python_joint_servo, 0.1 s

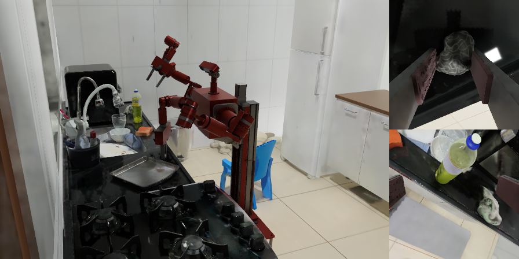R joints 25 31 62 -111 109 140 21, 319 -470 279, 59 2 -81, 50 -80 34, 94. L joints -33 80 15 -97 -122 79 -51, 406 178 12, 0 0 -100, -48 -88 0, 33. Torso joints 519. Base. Head 11 39. Camera 788 1846 785, -30 -89 -34, -95 32 0
right.servo_j([0.442, 0.543, 1.087, -1.935, 1.904, 2.442, 0.373])
right.gripper.move(0.094)
left.servo_j([-0.578, 1.392, 0.255, -1.697, -2.127, 1.387, -0.891])
left.gripper.move(0.033)
torso.move(0.519)
base.move(0.000, 0.000, 0.000)
head.move(0.196, 0.683)

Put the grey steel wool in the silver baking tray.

left.gripper.move(0.015)
base.move(0.000, 0.000, -0.001)
head.move(0.194, 0.681)
